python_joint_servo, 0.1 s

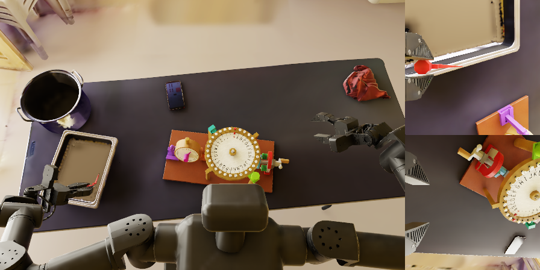R joints -86 -98 94 -106 -10 -20 51, 445 -368 253, 42 43 -80, 79 27 55, 60. L joints -67 115 -103 -95 64 11 -50, 238 549 114, 35 -43 -83, -43 -86 26, 22. Camera -47 52 1351, 39 2 -92, 1 -100 -2
right.servo_j([-1.502, -1.716, 1.639, -1.856, -0.173, -0.355, 0.887])
right.gripper.move(0.060)
left.servo_j([-1.172, 2.014, -1.790, -1.663, 1.126, 0.197, -0.873])
left.gripper.move(0.022)

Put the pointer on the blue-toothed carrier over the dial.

left.servo_j([-1.150, 2.001, -1.613, -1.747, 1.169, 0.408, -0.981])
left.gripper.move(0.000)
